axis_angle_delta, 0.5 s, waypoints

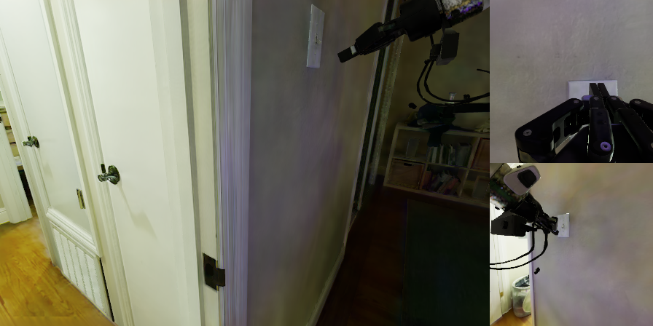R 626 -70 295, 89 13 -45, -14 99 2, 0. Camera 394 517 236, 64 -70 -32, -74 -67 1

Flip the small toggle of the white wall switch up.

position: 1.5 0.3 0.9; rotation: -0.10 -0.96 0.27 5.8
